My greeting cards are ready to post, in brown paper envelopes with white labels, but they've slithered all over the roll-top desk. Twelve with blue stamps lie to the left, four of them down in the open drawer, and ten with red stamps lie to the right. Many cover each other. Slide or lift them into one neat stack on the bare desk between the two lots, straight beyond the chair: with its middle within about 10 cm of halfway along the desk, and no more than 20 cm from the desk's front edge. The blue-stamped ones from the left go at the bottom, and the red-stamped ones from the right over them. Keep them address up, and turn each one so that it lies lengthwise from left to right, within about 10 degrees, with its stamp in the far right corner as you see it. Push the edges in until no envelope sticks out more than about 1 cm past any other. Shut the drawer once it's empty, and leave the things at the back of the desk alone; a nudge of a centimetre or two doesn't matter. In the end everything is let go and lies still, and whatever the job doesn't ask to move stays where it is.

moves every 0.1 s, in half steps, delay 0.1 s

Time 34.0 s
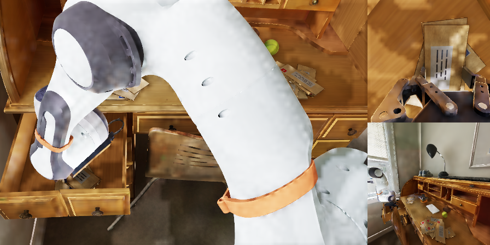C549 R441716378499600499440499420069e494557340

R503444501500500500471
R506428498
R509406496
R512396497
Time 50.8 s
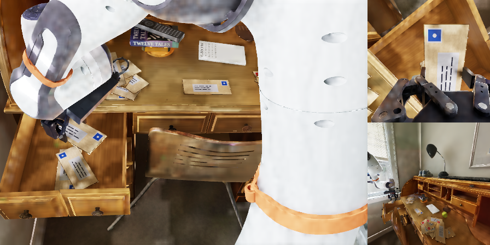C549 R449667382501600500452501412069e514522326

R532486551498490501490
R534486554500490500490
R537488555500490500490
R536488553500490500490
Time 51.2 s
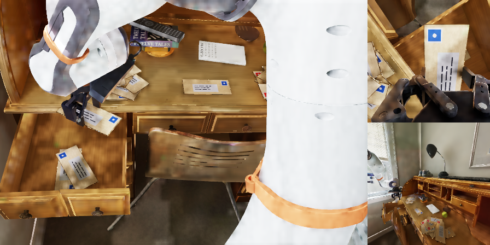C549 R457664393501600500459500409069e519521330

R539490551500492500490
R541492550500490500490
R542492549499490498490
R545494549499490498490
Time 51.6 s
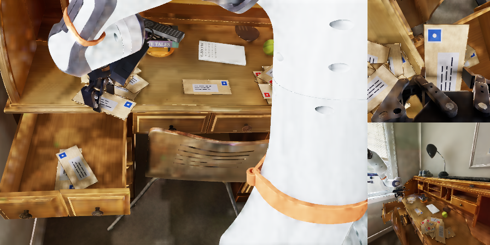C549 R467661405501600500466500406069e523521333

R547496548500490500490
R547496545500490500490
R550498541500490500490
R550498541500490500490
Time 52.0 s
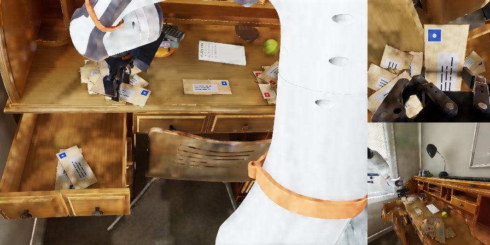C549 R478659415501600500473500404069e528522336

R553500539500490500490
R556502537500490500490
R558502536500492500490
R557504534500492500490
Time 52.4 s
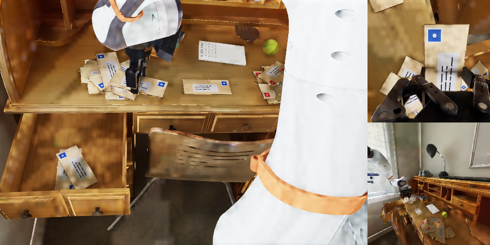C549 R488659421501600500480500402069e531522338

R557504531500490500490
R558504529499490498490
R561506526499490498490
R561506529500490500490
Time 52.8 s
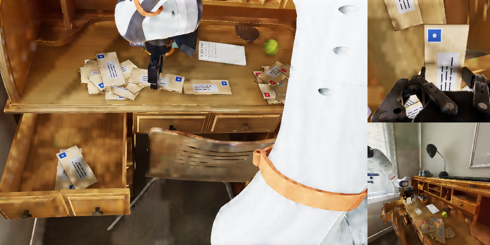C549 R501659427502600500486500401069e536523340

R562506528502490499490
R561506529502490499490
R560508527500490500490
R561510529500490500490
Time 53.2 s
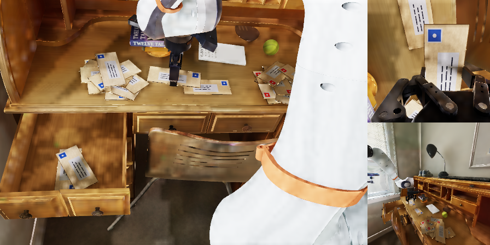C549 R514660433502600500494500400069e541523342

R562514528500490500490
R557514527500490500490
R557520527500490500490
R560522527501490497490
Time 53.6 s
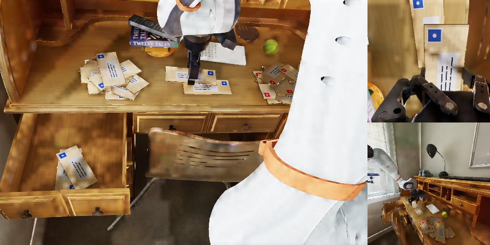C549 R527662438501600500501500400069e545526345

R553530525501490497490
R542532523502492499490
R527526515
R519524511500496500490
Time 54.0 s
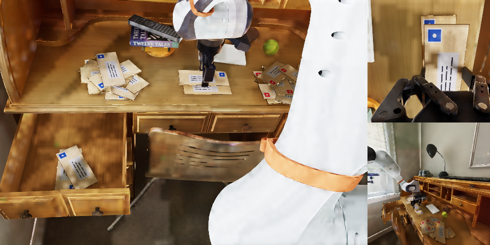C549 R537668442502600500507500400069e549530349

R511522509
R511526509
R510518508
R505514504
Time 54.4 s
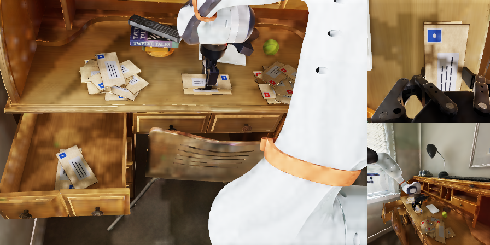C549 R540672443502600499509499400069e550533352

R502514503
R502520503
R503518505
R502514503
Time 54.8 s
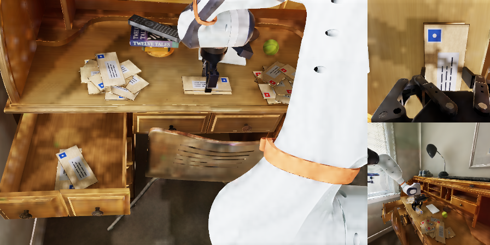C549 R540675443502600499509499400069e550534353

R501512504
R501510504502498499518
R501506504502498499518
R501502502502500499518
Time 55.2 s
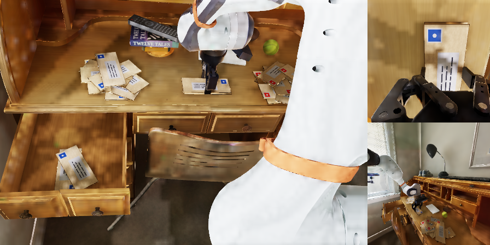C549 R540676444502600500509500400073e550536354

R503502501501500497512
hold
hold
hold
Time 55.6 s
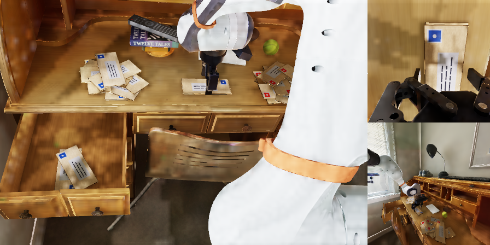C549 R540677444502600500510500400087e550535354

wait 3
R498480501
R498460501
R490438492498506501500
R479434483498512501500
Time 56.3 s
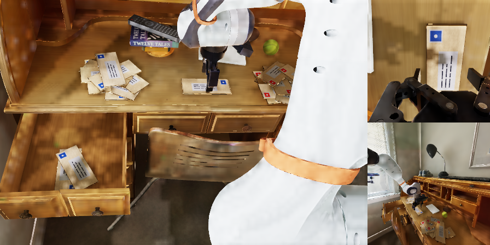C549 R540672444503600501509500400087e550533352

R463446474499514503500
R455456470499514503500
R449468464498516501500
R447474464500516500500
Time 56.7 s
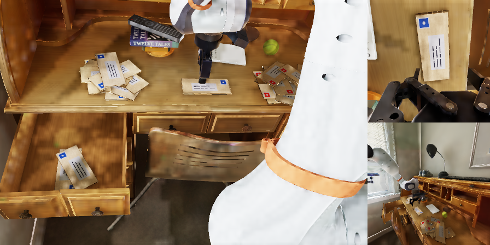C549 R531660439502600500497500400087e546525345

R441484463500516500500
R444488463500516500500
R445492465500516500500
R443494466501516502500
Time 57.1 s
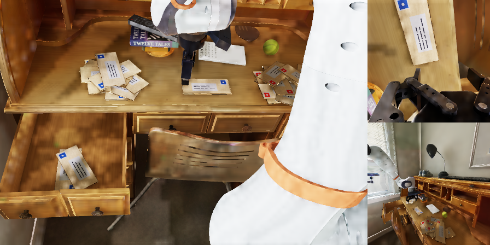C549 R520658433502600500486500401087e542522340

R442498464501516502500
R444500463500514500500
R444500463498514501500
R442500464500516500500
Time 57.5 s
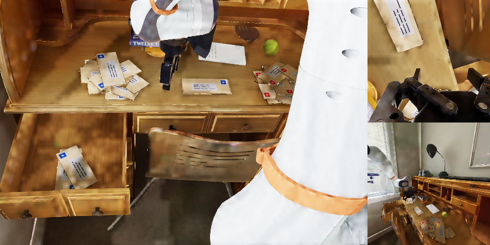C549 R507658425502600500475500403087e538520337

R443500466501516502500
R442500464500516500500
R444498463500516500500
R445498465500516500500
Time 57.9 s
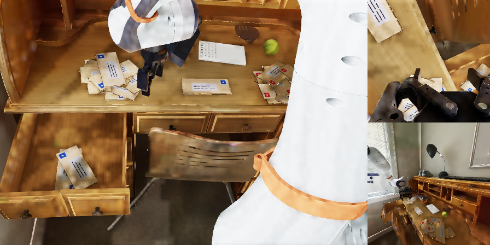C549 R495658418501600500464500407087e533519335

R444498463500516500500
R442500464499516503500
R443500466499516503500
R445500465500516500500
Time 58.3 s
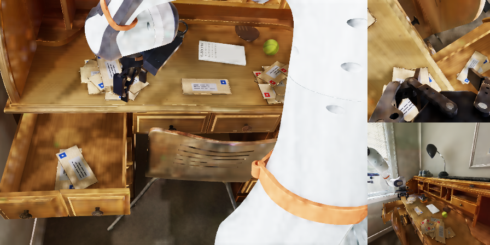C549 R483658411501600500453500412087e529519332

R442498464500516500500
R442498464500514500500
R444500468500514500500
R444502468500516500500
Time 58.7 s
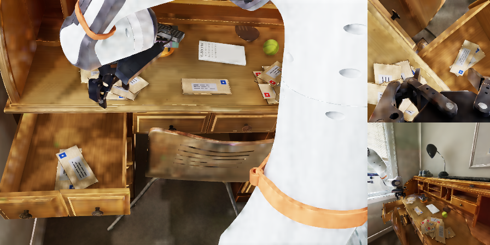C549 R469658402500600500442500419087e524519330

R442508467500516500500
R443512469500516500500
R444518470498516501500
R444522470498516501500
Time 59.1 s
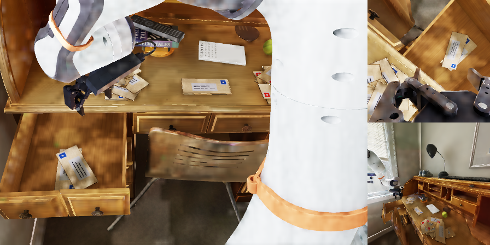C549 R458660396500600500433500425087e519520328

R448530473500516500500
R450536473500516500500
R455546477500514500500
R462550482500514500500
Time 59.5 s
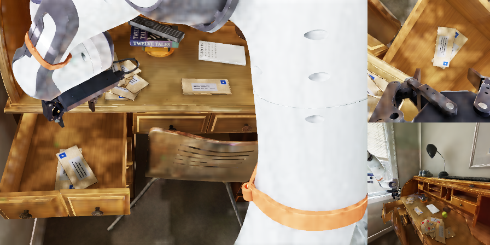C549 R447668389500600499424499435087e511526329

R471558489500514500500
R475560488500514500500
R485536496500508500500
R490530499
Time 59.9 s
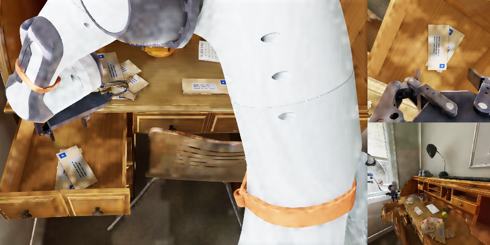C549 R442679386500600499419500441087e505532332

R496528501
R495540496
R493530500
R496518501
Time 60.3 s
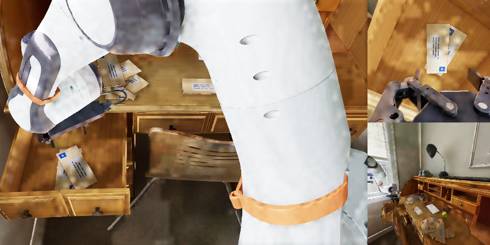C549 R441686386500600499419500442087e502536333

R498514501
R500518500
R497516502
R498514501
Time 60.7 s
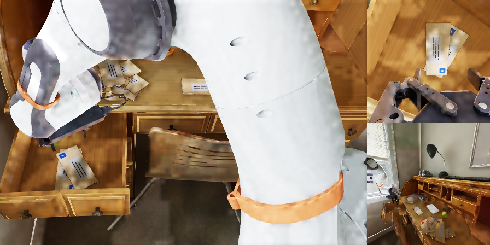C549 R441689386500600499419500442087e501539334

R498514501
R498516501
R498510501
hold
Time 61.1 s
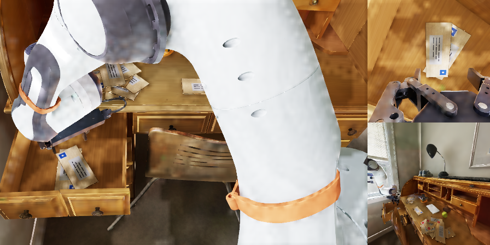C549 R441692386500600499419500442087e500541335

hold
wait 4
R504520495
R506542491
R507564488
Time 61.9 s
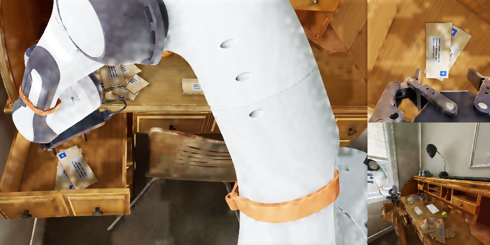C549 R441694385501600499419500442087e499543336

R505566489
R503558491
R501554494
R499548498
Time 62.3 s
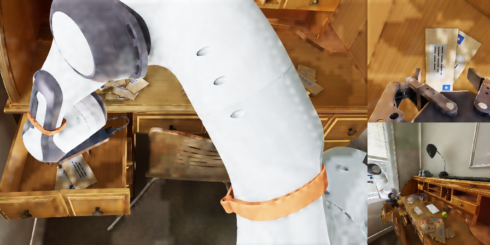C549 R443707382500600499419500442087e495551338

R500544500
R498534501
R498528501
R497518502
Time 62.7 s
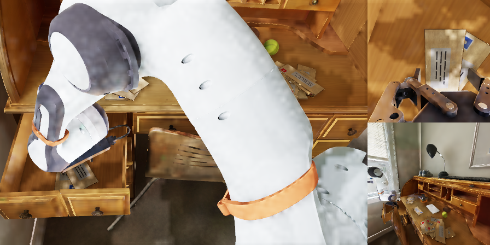C549 R443716382500600499419500442087e493558340

R498512501
R498506501501500502495
R498504501501500502495
R499502498500500500460
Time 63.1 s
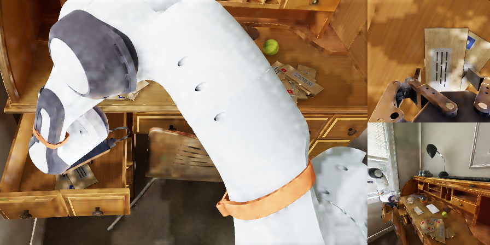C549 R443718382500600499419500442084e493559340

R499502498500500500460
R500500500500500500461
R501500502500500500470
R503486501500500500471
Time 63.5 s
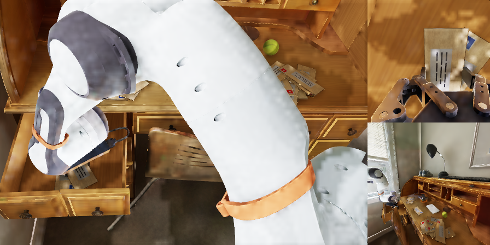C549 R443718382500600499419500442069e493559340

R502472499500500500471
R502442496
R504424492
R508404487
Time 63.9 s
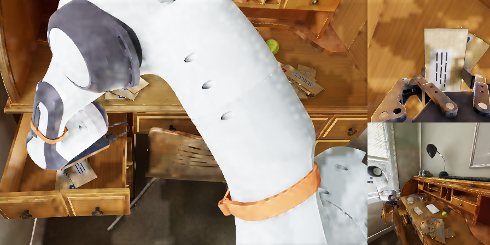C549 R443710383500600500419500442069e494553338

R512396485
R515390483
R515390483
R512400482
